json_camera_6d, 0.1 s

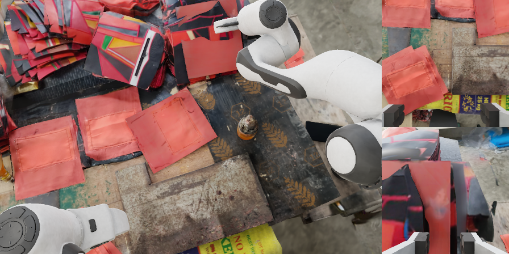R 166 -346 1022, -12 -25 96, 97 -21 7, 30. L -220 235 644, 1 36 93, 95 -30 11, 78. Camera 987, 0 -36 -93
{"right": {"position": [0.166, -0.346, 1.022], "rotation": [-0.185, -0.946, -0.267, 0.975, -0.211, 0.071], "gripper": 0.030}, "left": {"position": [-0.220, 0.235, 0.644], "rotation": [-0.318, -0.884, 0.342, 0.948, -0.300, 0.107], "gripper": 0.078}}

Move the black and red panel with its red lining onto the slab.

{"right": {"position": [0.165, -0.346, 1.022], "rotation": [-0.184, -0.946, -0.265, 0.975, -0.211, 0.076], "gripper": 0.030}, "left": {"position": [-0.220, 0.235, 0.644], "rotation": [-0.318, -0.884, 0.342, 0.948, -0.300, 0.107], "gripper": 0.078}}
